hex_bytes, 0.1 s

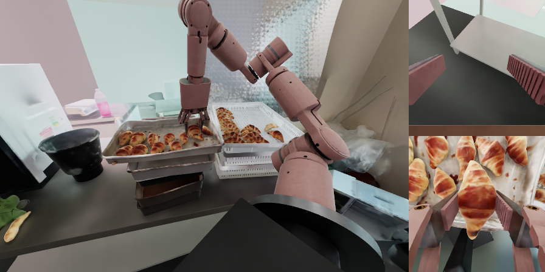R -41 233 468, -9 96 27, 95 0 32, 44. L -731 740 33, -53 68 50, 69 2 72, 81. Base. Head -44 29. Camera 567, 0 49 87, 100 0 0

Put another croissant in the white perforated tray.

83E8057EE80882282A78B800800800800800800007800800800800800
